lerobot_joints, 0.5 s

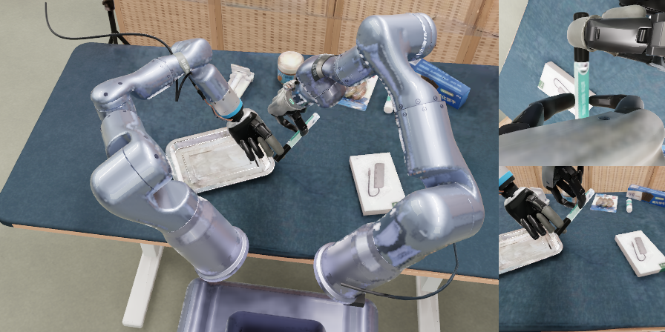R joints 124 -72 -9 -92 60 19 -108, 394 1 176, -10 -49 -87, 66 62 -42, 14, tips 16 98 104, 5 113 138, -6 84 88, -24 75 84, -40 78 72. L joints -56 -94 -71 -57 -99 73 122, 343 38 153, -57 -82 -7, 34 -16 -93, 15, tips -17 96 109, -5 112 140, 6 79 94, 21 77 75, 36 81 62. Camera -469 -31 1137, 61 11 -78, 17 -99 0
{"right_j1.pos": 124.3, "right_j2.pos": -71.9, "right_j3.pos": -9.5, "right_j4.pos": -92.1, "right_j5.pos": 59.9, "right_j6.pos": 19.5, "right_j7.pos": -108.2, "right_grip.pos": 13, "right_thumb_x.pos": 16.1, "right_thumb_y.pos": 98.2, "right_thumb_z.pos": 103.7, "right_index_x.pos": 4.9, "right_index_y.pos": 113.5, "right_index_z.pos": 138.2, "right_middle_x.pos": -5.5, "right_middle_y.pos": 83.7, "right_middle_z.pos": 88.4, "right_ring_x.pos": -24.3, "right_ring_y.pos": 74.9, "right_ring_z.pos": 83.6, "right_little_x.pos": -40.0, "right_little_y.pos": 77.6, "right_little_z.pos": 71.8, "left_j1.pos": -55.8, "left_j2.pos": -94.1, "left_j3.pos": -70.8, "left_j4.pos": -56.9, "left_j5.pos": -99.1, "left_j6.pos": 72.8, "left_j7.pos": 121.6, "left_grip.pos": 14, "left_thumb_x.pos": -17.2, "left_thumb_y.pos": 95.9, "left_thumb_z.pos": 109.4, "left_index_x.pos": -5.1, "left_index_y.pos": 112.5, "left_index_z.pos": 139.8, "left_middle_x.pos": 5.7, "left_middle_y.pos": 78.9, "left_middle_z.pos": 93.8, "left_ring_x.pos": 21.2, "left_ring_y.pos": 76.7, "left_ring_z.pos": 75.4, "left_little_x.pos": 35.6, "left_little_y.pos": 81.2, "left_little_z.pos": 61.8}

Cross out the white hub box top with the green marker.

{"right_j1.pos": 124.3, "right_j2.pos": -71.0, "right_j3.pos": -11.7, "right_j4.pos": -91.0, "right_j5.pos": 61.6, "right_j6.pos": 16.7, "right_j7.pos": -110.3, "right_grip.pos": 0, "right_thumb_x.pos": 16.0, "right_thumb_y.pos": 98.2, "right_thumb_z.pos": 104.0, "right_index_x.pos": 4.9, "right_index_y.pos": 113.4, "right_index_z.pos": 138.2, "right_middle_x.pos": -5.5, "right_middle_y.pos": 83.7, "right_middle_z.pos": 88.4, "right_ring_x.pos": -24.3, "right_ring_y.pos": 74.9, "right_ring_z.pos": 83.6, "right_little_x.pos": -40.0, "right_little_y.pos": 77.6, "right_little_z.pos": 71.8, "left_j1.pos": -52.6, "left_j2.pos": -93.7, "left_j3.pos": -70.2, "left_j4.pos": -60.8, "left_j5.pos": -98.5, "left_j6.pos": 72.0, "left_j7.pos": 120.9, "left_grip.pos": 0, "left_thumb_x.pos": -17.2, "left_thumb_y.pos": 95.8, "left_thumb_z.pos": 109.5, "left_index_x.pos": -5.1, "left_index_y.pos": 112.5, "left_index_z.pos": 139.8, "left_middle_x.pos": 5.7, "left_middle_y.pos": 78.9, "left_middle_z.pos": 93.8, "left_ring_x.pos": 21.2, "left_ring_y.pos": 76.7, "left_ring_z.pos": 75.4, "left_little_x.pos": 35.6, "left_little_y.pos": 81.2, "left_little_z.pos": 61.8}
